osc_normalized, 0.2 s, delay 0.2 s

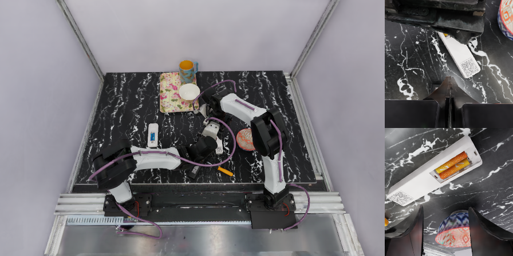R 321 -121 66, 6 -2 -100, 84 -53 6, 57. L 241 -53 101, 75 -41 -52, -46 -89 4, 0. Camera -176 14 958, 50 1 -86, 0 -100 -1

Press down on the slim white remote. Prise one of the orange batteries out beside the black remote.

[0.004, 0.000, -0.001, -0.006, 0.011, 0.101, -0.15, 0.007, -0.045, -0.040, -0.010, -0.067, -0.030, 1.00]
